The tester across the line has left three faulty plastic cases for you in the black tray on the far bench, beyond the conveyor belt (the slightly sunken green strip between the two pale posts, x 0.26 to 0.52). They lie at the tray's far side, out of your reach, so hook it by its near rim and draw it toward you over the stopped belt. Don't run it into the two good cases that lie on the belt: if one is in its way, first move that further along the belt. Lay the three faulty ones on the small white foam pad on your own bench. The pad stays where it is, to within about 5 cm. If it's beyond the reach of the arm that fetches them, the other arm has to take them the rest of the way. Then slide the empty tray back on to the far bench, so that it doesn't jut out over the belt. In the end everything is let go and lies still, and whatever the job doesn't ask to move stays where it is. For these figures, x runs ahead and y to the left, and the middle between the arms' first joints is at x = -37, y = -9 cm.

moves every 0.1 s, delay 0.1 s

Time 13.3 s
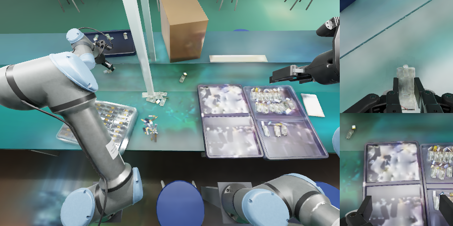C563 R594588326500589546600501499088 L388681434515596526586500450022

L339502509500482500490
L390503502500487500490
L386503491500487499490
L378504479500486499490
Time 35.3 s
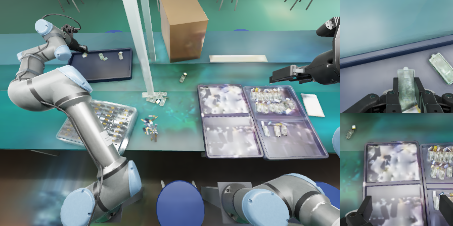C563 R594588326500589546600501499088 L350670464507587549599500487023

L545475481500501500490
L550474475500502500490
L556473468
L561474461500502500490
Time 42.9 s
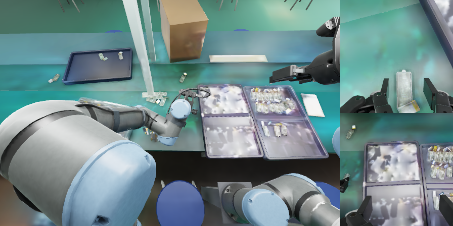C563 R594588326500589546600501499088 L524680351515587547595500470050

L500491501
L500496501
hold
hold
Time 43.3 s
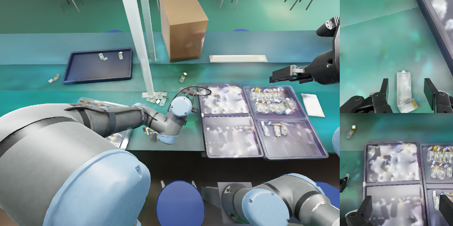C563 R594588326500589546600501499088 L524677351515587547595500470050

hold
L493498502
L473492508500499500500
L444483513499497500500
L418475514498496500500
L401472509498495501500
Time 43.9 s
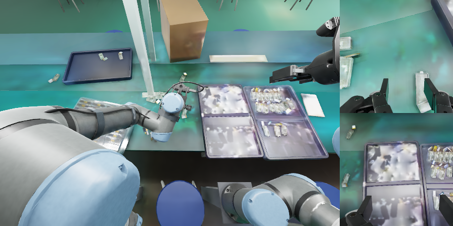C563 R594588326500589546600501499088 L508672355513587547596500472050

L393472501499495500500
L392475491500495500500
L399478482500495499500
L413484477501495500500
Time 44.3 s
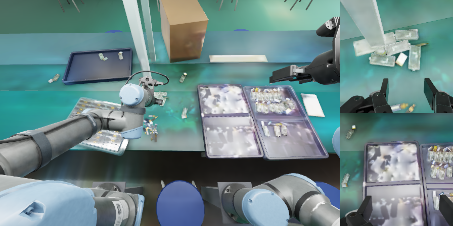C563 R594588326500589546600501499088 L465662352510588547598500479050

L430489476501495500500
L449494478501496500500
L469497485
L487500492
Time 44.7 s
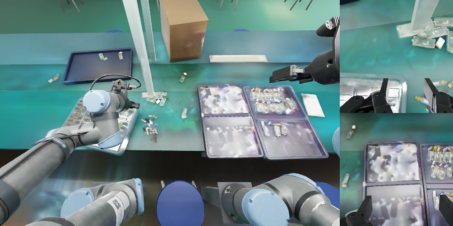C563 R594588326500589546600501499088 L448659345508587548599500484050

L498501498
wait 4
L499500502
L496497511
L492492525500498500500
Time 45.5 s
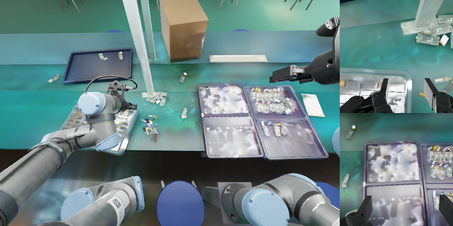C563 R594588326500589546600501499088 L447659345508587548599500484050

L488488539
L484486551500496500500
L481485562500496500500
L477486572500495500500
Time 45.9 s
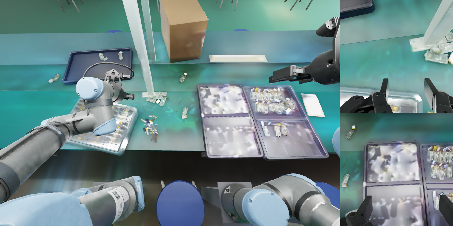C563 R594588326500589546600501499088 L442654362506587549599500488050

L475488579499495500500
L473491585499494500500
L471495589499494500500
L470500592500494500500
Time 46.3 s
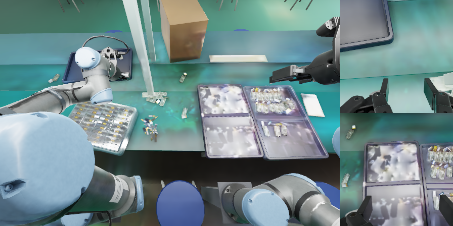C563 R594588326500589546600501499088 L432651393503588548600500495050

L470506592500494500500
L470511591500493500500
L471516587499493500500
L472520583499494500500
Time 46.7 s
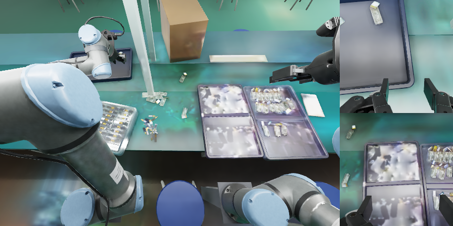C563 R594588326500589546600501499088 L420654429498588548600500504050

L473525577499494500500
L475528570500494500500
L477530562500494500500
L480531554500495500500
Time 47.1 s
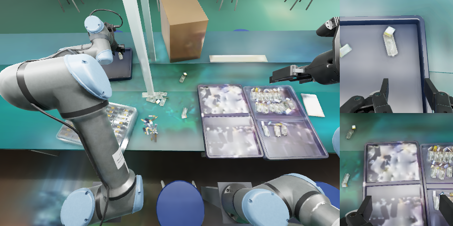C563 R594588326500589546600501499088 L412664454495588548599500511050

L482529545500495500500
L485526537500496500500
L488523528500497500500
L491517521500498500500
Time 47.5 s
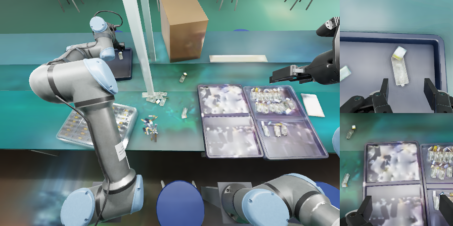C563 R594588326500589546600501499088 L407672467493588547599500515050

L494512512
L497505505
L498503501
hold
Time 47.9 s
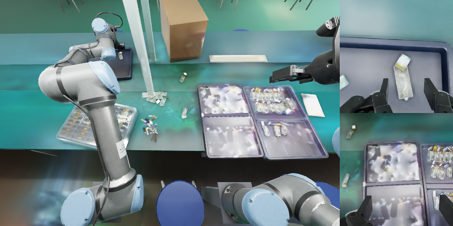C563 R594588326500589546600501499088 L406674469492588547599500516050

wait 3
R497504504
R487514516499502501500
R471531533497504501500
R454549546495506501500
R439566551495507501500
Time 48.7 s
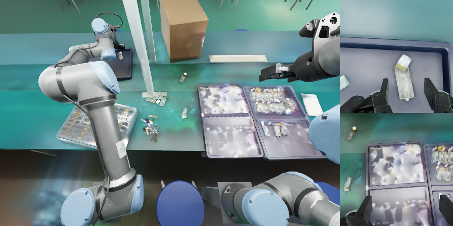C563 R582600338501591542600502493088 L405675469492588547599500516050

R427580550495508501500
R418591542496508501500
R414599530496509500500
R414603516497509499500
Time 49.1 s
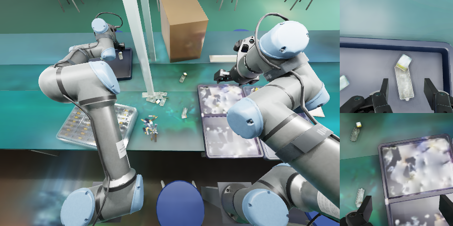C563 R557628352503592538599503484088 L405675469492588547599500516050

R420601503498509498500
R430595491500508498500
R442585483501507498500
R456570481501506499500
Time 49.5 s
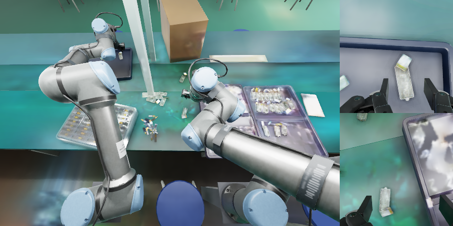C563 R530663350509593536597500474088 L405675469492588547599500516050

R469552483501505499500
R482533488501503499500
R492515494
R499504498
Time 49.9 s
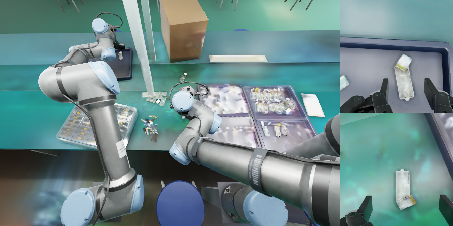C563 R522677345512592537595500470088 L405675469492588547599500516050

hold
hold
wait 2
R501505503500500500460 L500504501500497500500
R502510506500500500460 L500509502500494500500
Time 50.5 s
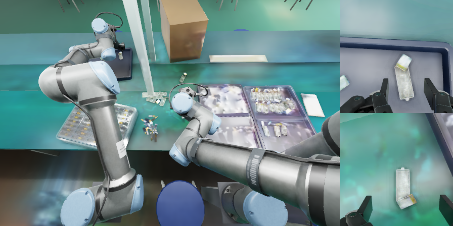C563 R522677345512592537595500470088 L405675469492588547599500517050

R503515508500500500461 L500513503500492500500
R502513507500500500477 L500511502500494500500
R502513507500500500494 L500511502500494500500
R502513507 L500511503500494500500
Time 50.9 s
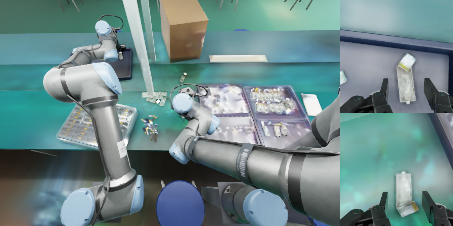C563 R523682348512592537595500470048 L405679470488588546597500525050

R502515508 L501513504500493500500
R501512507 L500511503500494500500
R501510506 L500509502500497500500
R501508504 L500507503
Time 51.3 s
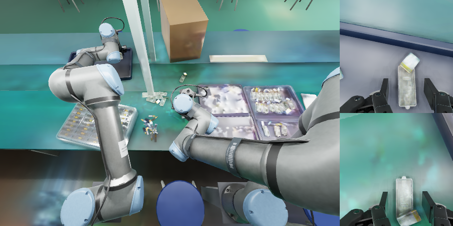C563 R524686350512592537595500470048 L404683471485588545595500532050

R501507503 L500505504
R500505502 L500504503
R500503501 L500502502
hold
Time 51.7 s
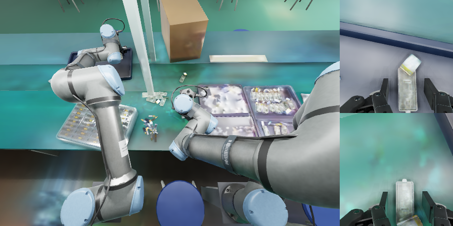C563 R524688351512592537595500470048 L404685472485588545595500532050

R499501501500501500460 L501500501500500500460
R499500501500501500460 L501500500500500500460
R500500500500501500460 L501499500500500500460
R500500500500500500470 L501499500500500500465
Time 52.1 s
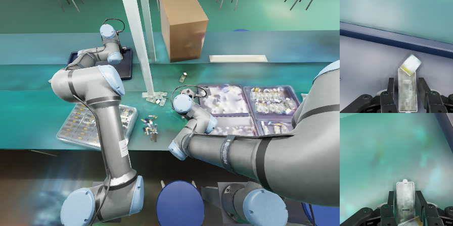C563 R524688351512592537595500469023 L404685472485588545595500532022

R500499500500500500478 L501499500500500500478
R500499500500500500478 L501499500500500500478
R500493500500500500478 L500494498500500500478
R500487500 L500489496
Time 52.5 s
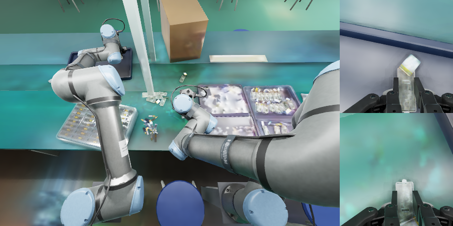C563 R524688351513592537595499469023 L405685472485588545595500532022

R500482500 L500485494
R500483500 L499484494
R499486501 L499487495
R499486501 L499488495
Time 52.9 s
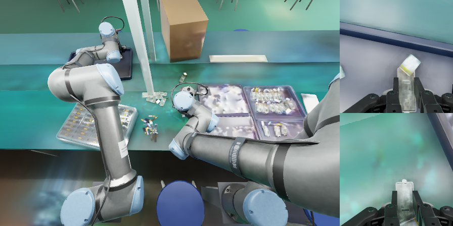C563 R524681351512592537595500469022 L405680470485588545595500532022

R500485500 L499487495
R500483500 L499485495
R500483500 L499485495
R499485501 L500487496
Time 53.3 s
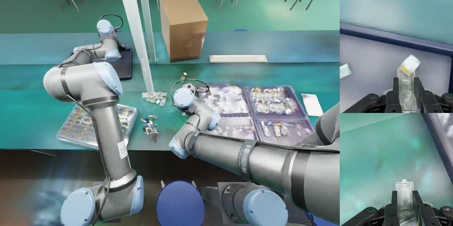C563 R524677351512592537595500469022 L405676468485588545595500532022

R500491500 L499491497
R500496500 L499495499
L499498499
hold
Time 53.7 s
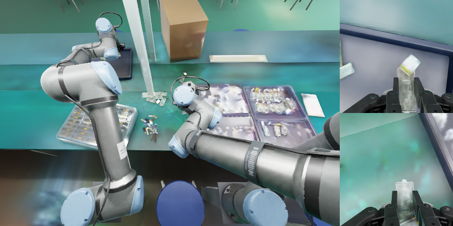C563 R524674351512592537595500469022 L405675468485588545595500532022

L500498500
L499498501
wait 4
R503500503
R512499512500504500490
R525498525500508500490
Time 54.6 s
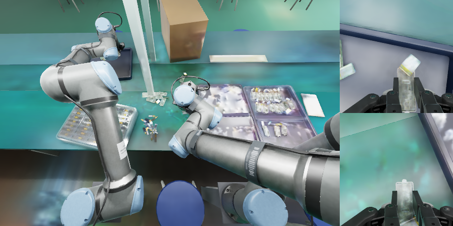C563 R525674352513592537595500468022 L404674468485588545595500532022

R541497537500513500490
R558497547500516500490
R575497553500519500490
R592497557500522500490
